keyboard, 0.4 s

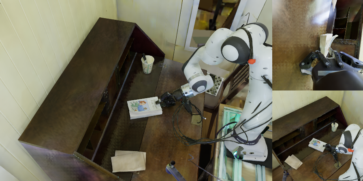R 141 1122 818, -87 46 -16, -45 -89 -8, 42. Camera 1137, 0 77 64, 100 0 0

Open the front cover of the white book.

> d11 r41 i1 q5 l8 x5
